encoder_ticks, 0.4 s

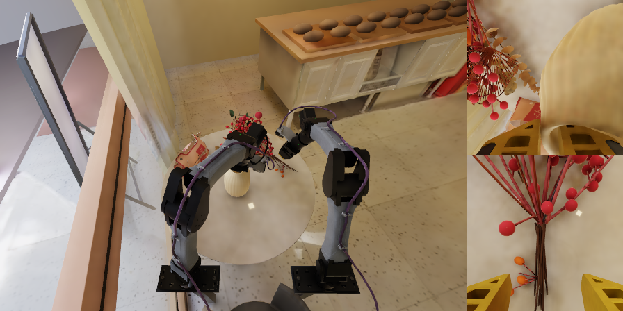R joints 1 124 106 -53 -23 -47, 490 -152 106, 29 40 -87, 80 -61 -1, 47. L joints -32 107 92 -57 -21 72, 387 55 153, 44 14 -89, -89 22 -40, 8. Camera -121 50 820, 63 3 -77, 1 -100 -3
2064,3456,3251,1447,1784,1512,47,1679,3261,3098,1398,1811,2864,8

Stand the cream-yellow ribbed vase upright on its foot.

2064,3456,3251,1447,1784,1512,47,1679,3258,3070,1431,1809,2864,0
